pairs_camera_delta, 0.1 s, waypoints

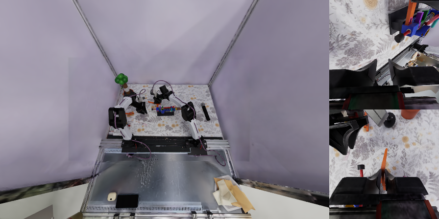R -109 -77 1038, -83 25 50, 8 -83 55, 13. L -201 31 992, 60 38 71, 80 -19 -57, 37. Camera 972, 0 -50 -87

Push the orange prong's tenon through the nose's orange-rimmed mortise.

R: position x=+1 y=+4 z=+1 rotation rx=-1.1 ry=-0.1 rz=-0.1 grip=-13 | L: position x=+14 y=-15 z=+4 rotation rx=+11.1 ry=-5.1 rz=-1.8 grip=-5
